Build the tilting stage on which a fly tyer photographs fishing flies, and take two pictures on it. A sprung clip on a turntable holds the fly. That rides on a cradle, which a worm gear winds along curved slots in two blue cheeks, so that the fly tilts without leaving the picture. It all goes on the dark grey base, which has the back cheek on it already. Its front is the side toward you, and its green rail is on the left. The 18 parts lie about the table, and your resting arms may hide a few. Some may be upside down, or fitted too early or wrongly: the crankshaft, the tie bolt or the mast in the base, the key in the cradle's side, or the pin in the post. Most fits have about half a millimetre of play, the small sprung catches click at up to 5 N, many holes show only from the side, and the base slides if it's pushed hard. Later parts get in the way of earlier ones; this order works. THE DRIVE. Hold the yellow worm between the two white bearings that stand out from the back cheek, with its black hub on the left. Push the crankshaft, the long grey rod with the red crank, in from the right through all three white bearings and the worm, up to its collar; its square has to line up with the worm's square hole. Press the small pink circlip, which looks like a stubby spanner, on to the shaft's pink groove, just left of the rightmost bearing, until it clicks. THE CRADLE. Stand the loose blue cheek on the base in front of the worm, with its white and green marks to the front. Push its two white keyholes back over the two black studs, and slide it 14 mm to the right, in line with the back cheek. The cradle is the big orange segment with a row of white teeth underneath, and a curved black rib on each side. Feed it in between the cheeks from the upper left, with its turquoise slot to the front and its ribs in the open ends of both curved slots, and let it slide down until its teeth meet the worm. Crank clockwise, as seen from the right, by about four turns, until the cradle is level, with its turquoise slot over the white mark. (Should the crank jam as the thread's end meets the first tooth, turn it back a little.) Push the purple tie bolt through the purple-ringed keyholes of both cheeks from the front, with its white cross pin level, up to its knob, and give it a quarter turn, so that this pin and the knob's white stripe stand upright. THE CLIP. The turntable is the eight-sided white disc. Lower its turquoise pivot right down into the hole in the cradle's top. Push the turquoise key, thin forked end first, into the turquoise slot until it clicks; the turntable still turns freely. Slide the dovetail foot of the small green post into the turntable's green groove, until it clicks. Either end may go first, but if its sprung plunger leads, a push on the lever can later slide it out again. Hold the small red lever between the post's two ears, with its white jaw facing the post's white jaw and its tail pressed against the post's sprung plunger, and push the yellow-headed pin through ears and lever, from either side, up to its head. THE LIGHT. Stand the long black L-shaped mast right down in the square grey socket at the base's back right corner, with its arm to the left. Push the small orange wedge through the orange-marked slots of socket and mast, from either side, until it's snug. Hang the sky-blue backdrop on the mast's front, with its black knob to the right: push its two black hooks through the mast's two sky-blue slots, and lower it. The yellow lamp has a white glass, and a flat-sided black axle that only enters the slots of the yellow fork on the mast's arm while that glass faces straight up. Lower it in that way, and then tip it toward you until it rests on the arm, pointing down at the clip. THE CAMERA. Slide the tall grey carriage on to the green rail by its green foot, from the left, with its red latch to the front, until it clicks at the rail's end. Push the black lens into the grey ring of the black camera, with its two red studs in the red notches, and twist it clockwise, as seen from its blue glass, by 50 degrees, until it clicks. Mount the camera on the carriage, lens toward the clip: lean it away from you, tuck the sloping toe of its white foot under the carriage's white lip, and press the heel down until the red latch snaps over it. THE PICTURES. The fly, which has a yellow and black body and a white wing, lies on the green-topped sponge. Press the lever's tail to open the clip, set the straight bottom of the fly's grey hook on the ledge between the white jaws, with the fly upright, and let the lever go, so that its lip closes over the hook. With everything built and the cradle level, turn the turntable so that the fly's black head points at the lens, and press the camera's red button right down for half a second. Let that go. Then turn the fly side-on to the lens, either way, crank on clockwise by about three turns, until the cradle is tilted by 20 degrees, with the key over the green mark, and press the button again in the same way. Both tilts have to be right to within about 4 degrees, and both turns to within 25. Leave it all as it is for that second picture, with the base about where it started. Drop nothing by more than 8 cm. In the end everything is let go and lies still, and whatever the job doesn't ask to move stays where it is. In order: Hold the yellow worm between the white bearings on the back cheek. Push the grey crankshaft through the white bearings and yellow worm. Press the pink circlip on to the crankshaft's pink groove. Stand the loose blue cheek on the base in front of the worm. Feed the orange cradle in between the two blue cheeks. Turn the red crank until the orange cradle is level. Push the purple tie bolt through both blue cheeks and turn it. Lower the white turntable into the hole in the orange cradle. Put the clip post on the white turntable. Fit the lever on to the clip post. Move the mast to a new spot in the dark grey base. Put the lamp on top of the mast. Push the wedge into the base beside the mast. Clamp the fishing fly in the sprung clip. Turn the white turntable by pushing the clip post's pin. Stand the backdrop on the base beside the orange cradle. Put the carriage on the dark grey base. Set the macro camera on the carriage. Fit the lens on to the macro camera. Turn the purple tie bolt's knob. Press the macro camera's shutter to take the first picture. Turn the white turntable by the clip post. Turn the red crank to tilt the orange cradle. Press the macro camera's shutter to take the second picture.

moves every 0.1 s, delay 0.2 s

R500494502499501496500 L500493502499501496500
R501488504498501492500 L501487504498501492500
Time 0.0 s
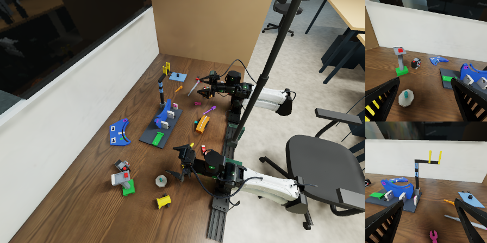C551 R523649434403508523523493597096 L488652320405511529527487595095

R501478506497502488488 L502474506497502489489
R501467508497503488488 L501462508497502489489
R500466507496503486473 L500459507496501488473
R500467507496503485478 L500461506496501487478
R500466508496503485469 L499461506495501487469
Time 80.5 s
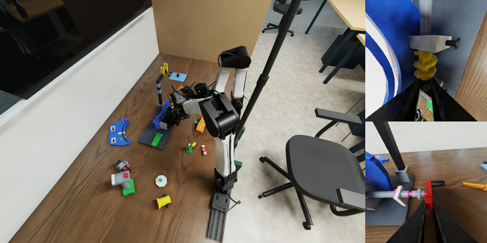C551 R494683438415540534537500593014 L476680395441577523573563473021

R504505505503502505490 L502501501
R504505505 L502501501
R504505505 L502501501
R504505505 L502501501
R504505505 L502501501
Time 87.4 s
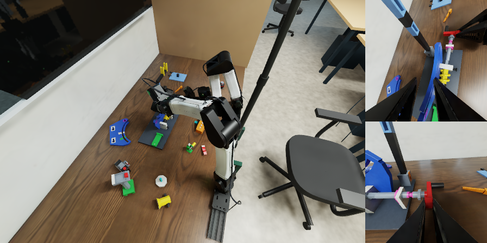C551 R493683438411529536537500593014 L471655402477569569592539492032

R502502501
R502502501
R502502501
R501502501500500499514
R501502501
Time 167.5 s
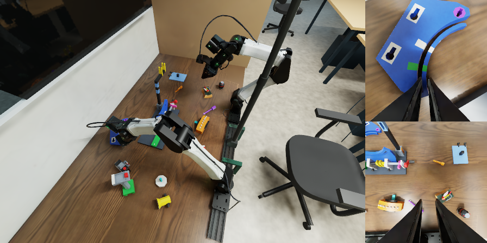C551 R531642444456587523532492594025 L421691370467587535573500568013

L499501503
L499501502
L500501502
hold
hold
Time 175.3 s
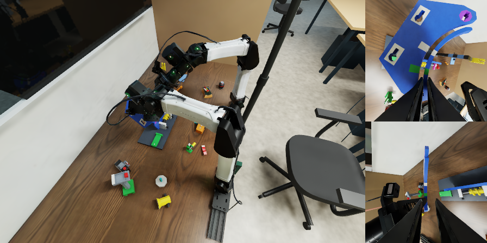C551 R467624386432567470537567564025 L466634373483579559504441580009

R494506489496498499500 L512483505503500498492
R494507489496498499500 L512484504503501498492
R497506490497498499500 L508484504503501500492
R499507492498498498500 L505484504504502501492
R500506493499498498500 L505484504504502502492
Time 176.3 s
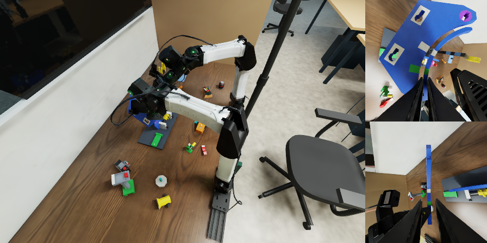C551 R465626383433566466537570561025 L470632374485578560500439579009

R501501498 L501495502
R500500499
hold
hold
hold
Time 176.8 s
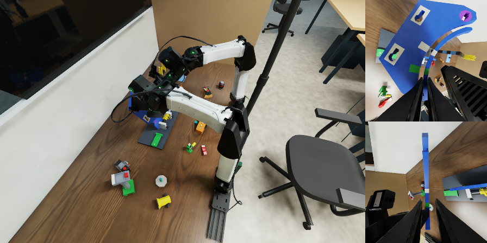C551 R465626382433566465537570561025 L470629374484577562502438578009

hold
R496503498
R492505495500499500500
R489509494
R487510494
R488508494
R489506495
R491504496
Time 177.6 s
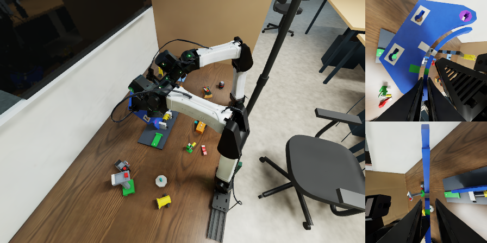C551 R461630380434567465537569562025 L470629375484577562502438578009

R492503497
R493503497
R494502498
R494502499
R493502499
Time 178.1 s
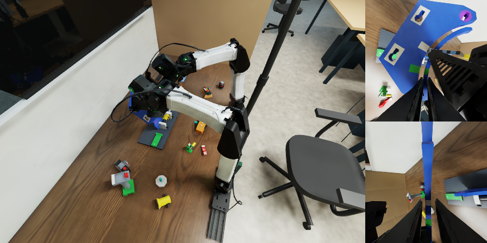C551 R458632378435567464537570562025 L470629375484577562502438578009

R495501499
R496501500
R498499501
R498499501
R498499501
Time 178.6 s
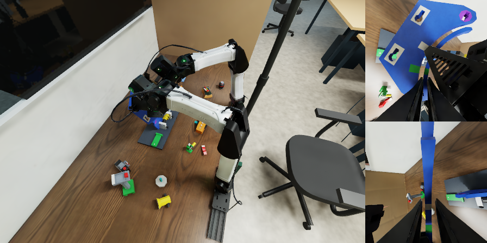C551 R457633378435566464537570562025 L470629375484577562502438578009

R498499501
hold
hold
hold
R500500501500500500474
R500501501500500500474
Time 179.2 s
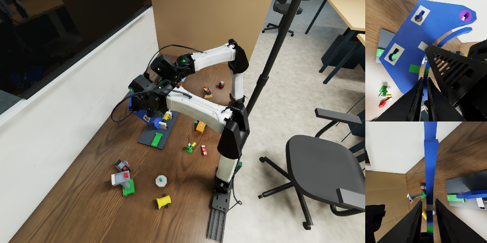C551 R457632378434566464536570561025 L470629375484577562502438578009

R499500500500500501491
R500500500500500500491
R500501500500500500491
hold
hold
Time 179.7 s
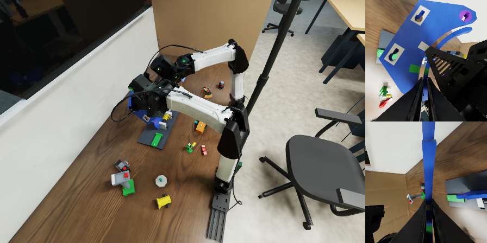C551 R456632378434565464536570561010 L470629374484577561503438578009

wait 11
L501501500501500499514
hold
hold
L501502500500501500493
L501502500500501500493
L500502499500501500495
hold
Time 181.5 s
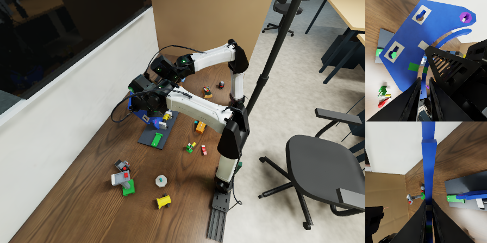C551 R456633378433566465537570561010 L470629374484577562502437578013

hold
hold
L499496496499499500500
L498491492499499501500
L500484487
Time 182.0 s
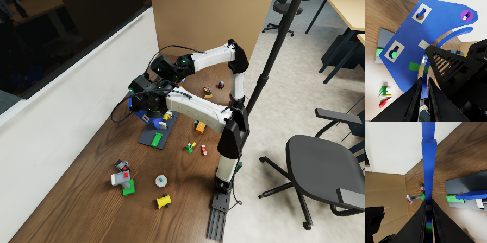C551 R456633378433566465537570561010 L470629375485577562503437578012

L499476481499498503500
L498472480500498504500
L497469479500498505500
L497474484500498506500
L496481490500498506500
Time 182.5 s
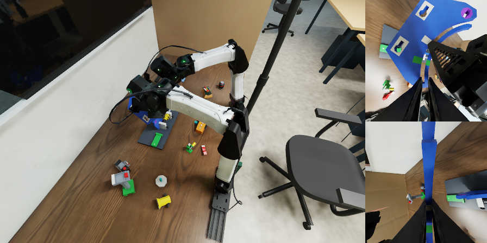C551 R456633378434566464537570561010 L473625370489578561501438579012

L496487493499498505500
L495490493499498504500
L495490493499498504500
L496491493499497503500
R500498501 L496492494499497503500
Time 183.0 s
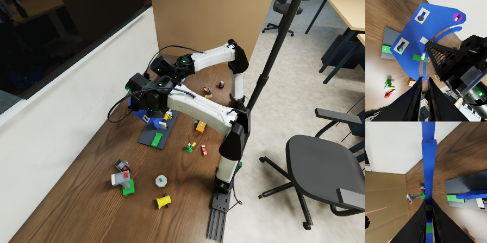C551 R456633378434566464537570561010 L473622369487577562503437578012

L497495495499498502500
L497497496
L498499497
L499500498
hold
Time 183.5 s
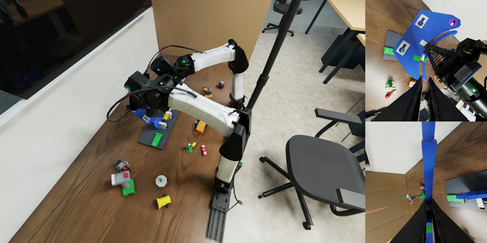C551 R456633378434566464537570561010 L472620368484577562503438578012

hold
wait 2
R503502504501496500491
R507505507503492500491
R513508511506486501491
R518510515508481502491
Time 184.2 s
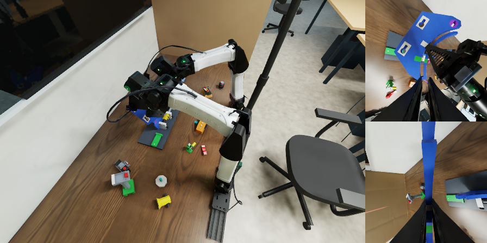C551 R457633377435566463534569564010 L472620367484577561503438579012

R521507517510478503491 L508507504499501502500
R522498514510476506491 L516515506498501503500
R520490509509477508491 L526526509496502506500
R519489506509478508491 L533534512494504507500
R517491505508481507491 L531536511494503507500
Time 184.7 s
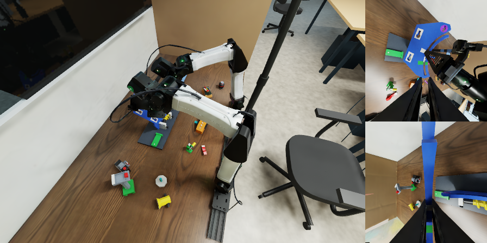C551 R463640382445572458518560578010 L475621368479576562508438578012

R515492505508482507491 L529538509494503508500
R514491506508482508491 L528541508494504510500
R513489506507484507491 L526539506495504509500
R513488506507483508491 L526540505495504510500
R512487505507483509491 L526541506496505512500
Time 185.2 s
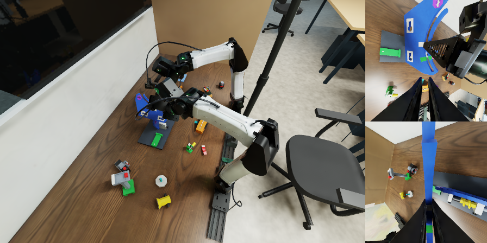C551 R469643384454577456498549587010 L488632373473573562525443578012

R510485505506484509491 L525539505495505510500
R510486505507484509491 L525541504495505511500
R511487505508483509491 L525542506497506513500
R508485504507485509491 L523540504496505511500
R509487504507484509491 L523541503496506511500
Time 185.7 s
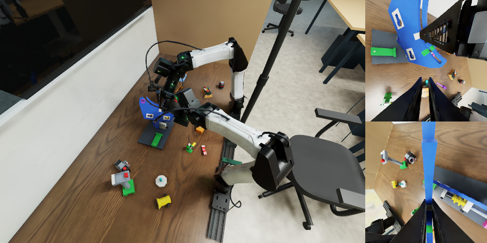C551 R475646385461581456479538590010 L498643377465566566542448574012

R509489504508483509491 L524541505497506513500
R508490504507486508491 L522538503496506511500
R508491504507485508491 L522541503495505512500
R509494504509484507491 L523541506497506515500
R508494504508486507491 L521538503496505512500
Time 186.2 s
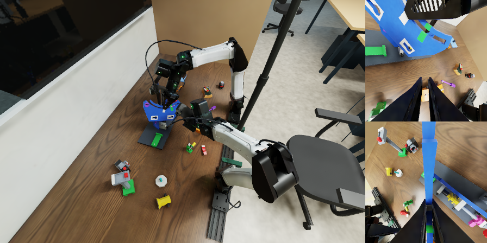C551 R479648385466584458460528587010 L507654380461558571557455569012

R507496505509484507491 L520542500494504511500
R510501506510482506491 L521543503495505512500
R511505506512480506491 L522546503493505511500
R510509506513478506491 L519545499492504509500
R512514506513477504491 L511533496493501506500
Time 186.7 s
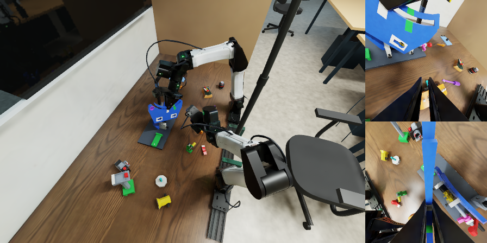C551 R483651388472588462441515579010 L516663385459547578571463560012

R512519505514476502491 L506525493493500504500
R512524504514476501491 L503519493494499502500
R511530504514476499491 L504518494495500501500
R510534505514476497491 L505518494495500500500
R510537507513477496491 L505518494495501500500
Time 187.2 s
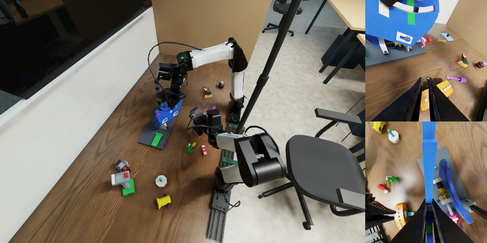C551 R487655391477593470420500561010 L517666386456546577573469560012

R507529505510483496491 L504515495496500500500
R506526504508486497491 L502508497
R505524503507487496491 L501503499
R505523502506489496491
R504522502505492496491
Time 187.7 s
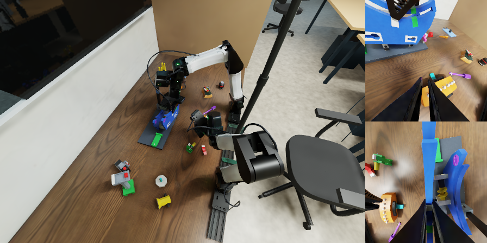C551 R488664393484596479409495541010 L518671384456549575574472561012

R503518502504494497491
R502516502503495497491
R502515501502497497491
R501514500501498497491
R500514500
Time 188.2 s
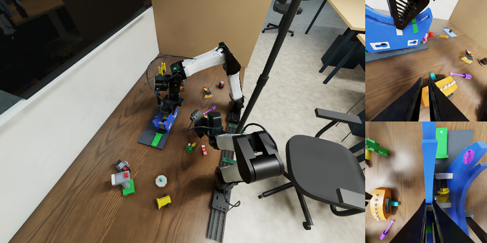C551 R488669395488598482406495533010 L518670384456549575574472562012

R499515501
R500514501
R502512501500501497491
R503510501500501497491
R503510501500501497491
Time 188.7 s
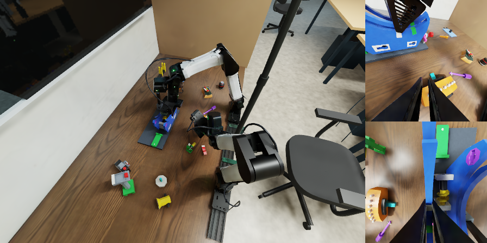C551 R487671395488598482405494532010 L518671384456549575574472562012

R503510501500501497491
R503510501500501497491
R503509501500501497491
R504506501
R503504501
R502502501
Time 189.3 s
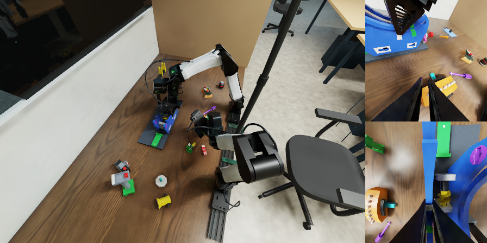C551 R488673395490598483405496532010 L518671384456549575574472562012

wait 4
R499502500
R498504500
R497505499
R498506499
R498505499
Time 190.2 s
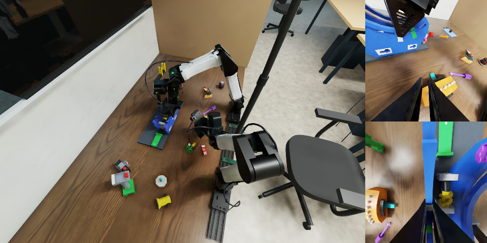C551 R488674395490598483405496532010 L518671384456549575573471562012

R499504500
R499503500
hold
hold
hold
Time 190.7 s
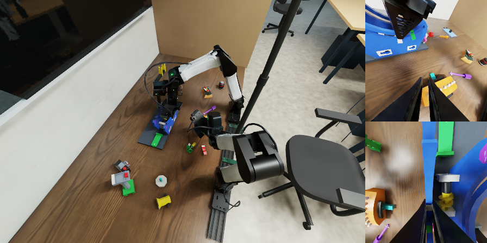C551 R487676395490598483405496532010 L518671384456549575573471562012

R499501501
R498501502
R498501502
R498501502
R498501502
R498501502
R498501501
R498501501
R498500501
R498500501
R498501501
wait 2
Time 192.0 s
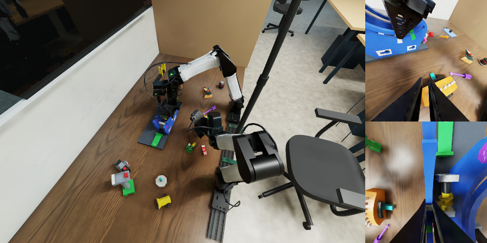C551 R487676395491598482405497532010 L518671384456549575573471562012

R499501501
R499501502
R499501502
R499501502
hold
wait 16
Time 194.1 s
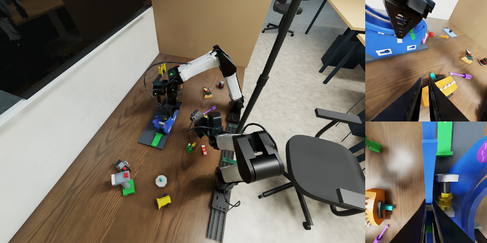C551 R487676395491598482405497532010 L518671384456549575573471562012

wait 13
R499501502
R499501502
R499501501
hold
R500501501
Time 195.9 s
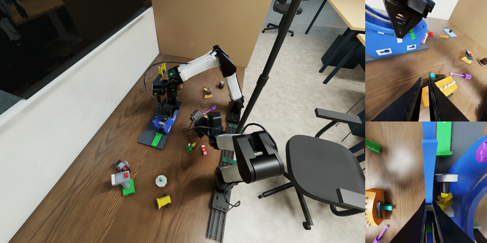C551 R486676395491598482405497532010 L518671384456549575573471562012

hold
hold
R500501501
R499501501
hold
hold
R499501501
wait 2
R498501501
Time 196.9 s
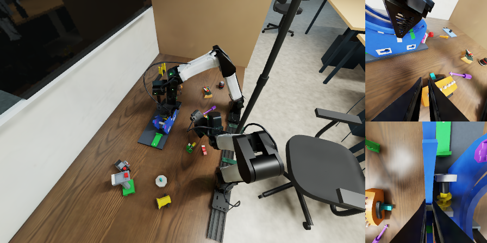C551 R486676395491598482405497532010 L518671384456549575573471562012

R498501502
R497501502
R496501502
R496501502
R495501503
R495501502
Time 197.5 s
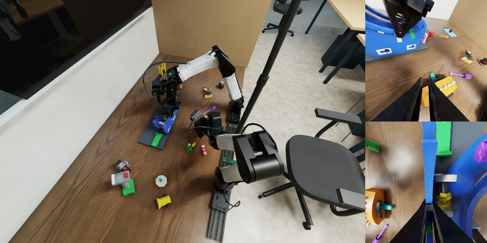C551 R486676395492598482405498532010 L518671384456549575573471562012

R495500502
R495500502
R496501502
R496501502
R496501502
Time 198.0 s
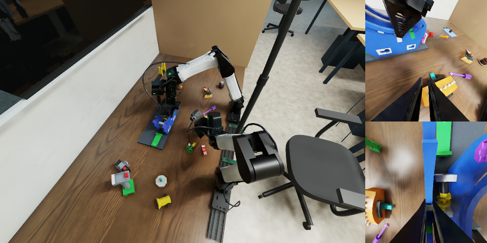C551 R486676395492598481405498532010 L518671384456549575573471562012

R496501502
R496500502
R496500502
R496500502
R496501502
R496501502
R496501502
R497501501
R498501501
R499501500
R500501500
R501501499
R502501499
R502501499
R502501499
R502501498
R503501498
R503501499501500502491
R503501499
R503501498
R502501498
R502501498
R502502498
R502502498
R502501498
R502502499
R502502499
R502502499
R502502499
R502502499
R502502499
R502501499
R502501499
R501502499
R501502499
R501501499
R501502499
hold
hold
R501501500
R500501500
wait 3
R499501500
hold
R499501501
R499502501
R498501501
R498502501
R497501501
R497501501
R496501501
R495501502
R494501502
R494501502
R494501502
R494501502
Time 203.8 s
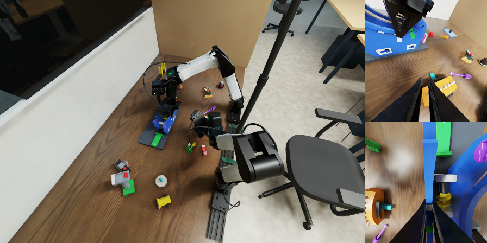C551 R486676395492598481405498532010 L519671384456549575573471562012

R494501502
R494501502
R494501502
R494501502
R494501502
R494501502
R494501502
R494501502
R494501502
R494501502
R496501501
R497501500
R499501500
R501501499
R502501499
R504501498
R505502498
R507502497
R506502497
R506502497
R506502498
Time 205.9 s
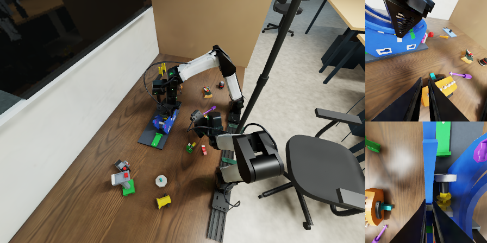C551 R486676395490598481405497532010 L519671384456549575573471562012

R506502497
R506502497
R506502498
R506502498
R506502497
R506502497
R506502498
R506502498
R506502497
R506502497
R504502498
R502501498
R504501498
R505502497
R505502498
R505502499
R503502499
R502502500
R502502500
R502502500
R502502500
R502502500
R502502500
R502502500
R502502500
R502502500
R502502500
R502502500
R502502500
R502502500
R502501500
R502501500
R502502500
R502501500
R501501500
hold
hold
hold
hold
hold
hold
hold
hold
hold
R500501501
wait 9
R499501501
hold
R498501501
R498501501
R497501502
R496501502
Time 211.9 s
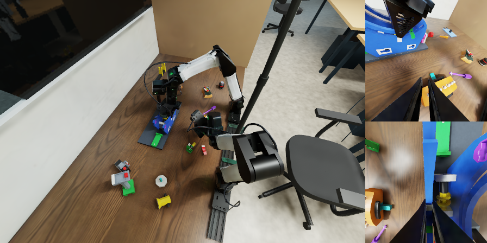C551 R486676395490598481405496531010 L519671384456549575573471562012

R495501502
R495501502
R496501502
R496501502
R496501502
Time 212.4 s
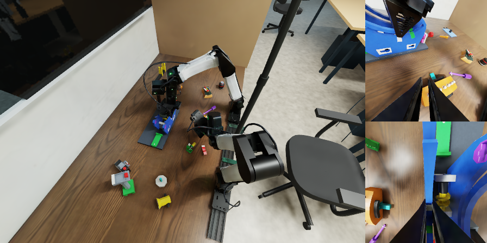C551 R485676395490598481405496530010 L519671384456549575573471562012

R496501502
R497501502
R497501502
R497501502
R497501502
R497501502
R497501502
R497501502
R497501502
R498501501
R500501500500501500491
R501501499
R503501498
R504501498
R505502499
R507502499
R508502498500502500491
R507502498
R507502498
R507502498500502498491
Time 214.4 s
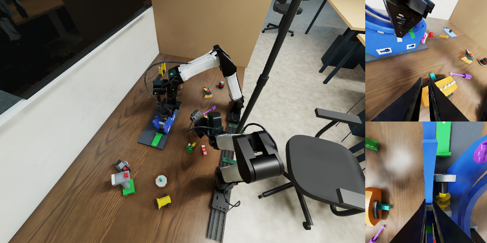C551 R486676395488598482405494530010 L519671384456549575573471562012

R507502498500502498491
R506502498500502498491
R506502498500502498491
R506502498500502498491
R506502498500502498491
R506502498500502498491
R506502498500502498491
R506502498500502498491
R506502498500502498491
R506502498500502498491
R505501499
R503501499500501499491
R504501498
R506502497499502498491
R506502498499502498491
R506502498499502498491
R505502499499502498491
R503501500499503498491
R503502500499503498491
R503501499499502498491
R503501499499502498491
R503501499499502498491
R503501499499502498491
R503501499499502498491
R503501499499502498491
R503501499499502498491
R503501498499502498491
R503501499499502498491
R503501499499502498491
R503501499499502498491
R503501499499502498491
R503501498
R504501497500501499491
R505501497
R507501497499502498491
R507502497499502497491
R507502497499502497491
R505501498499503497491
R503501499499503497491
R503501499499503498491
R503501499499503498491
R504501499499503497491
R504501499499503497491
R503501499499503498491
R503501499499503498491
R504501499499503497491
R504501499499503497491
R503501499499503498491
R503501499499503498491
R504501499499503497491
R504501499499503497491
R503501499499503498491
R504501498499502498491
R504501498500501499491
R506501497499501498491
R508502496499502497491
R507501496499502497491
R507501496499502497491
R505501497499503497491
R504501498499503497491
R504501498499503497491
R504501498499503497491
R504501498499503497491
R504501498499503497491
R504501498499503497491
R504501498499503497491
R504501498499503497491
R504501498499503497491
R504501498499503497491
R504501498499503497491
R504501498499503497491
R504501498499503497491
R504501498499503497491
R504501498499503497491
R504501498499503497491
R503501498499503497491
R503501498499503497491
R503501498499503497491
R503501498499503497491
R503501498499503497491
R503501498499503497491
R503501498499503497491
R503501498499503497491
R503501498499503497491
R503501498499503497491
R503501498499503497491
R502501498499503497491
R502501498499503497491
R502501498499503497491
R502501498499503497491
R502501499499503497491
R502501499499503497491
